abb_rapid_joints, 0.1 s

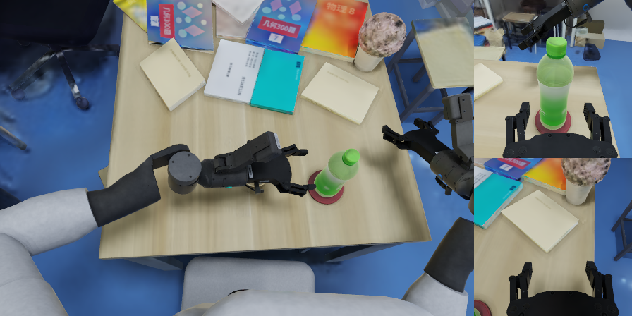R joints 0 9 26 -115 -25 51 60, 471 -334 143, 81 20 -55, 26 -97 2, 72. L joints -49 46 80 -108 -53 3 -18, 349 -100 169, 15 -95 -26, -99 -16 0, 71. Camera 105 41 831, 37 1 -93, 3 -100 0
T_ROB_R: MoveAbsJ [0.5,9.1,26.1,-115.5,-24.8,51.0,60.0], vmax, fine, tool0;
T_ROB_R: g_MoveTo 72.4;
T_ROB_L: MoveAbsJ [-49.2,46.3,80.4,-108.1,-53.5,3.0,-17.8], vmax, fine, tool0;
T_ROB_L: g_MoveTo 71.2;

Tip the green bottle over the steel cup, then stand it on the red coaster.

Stop;
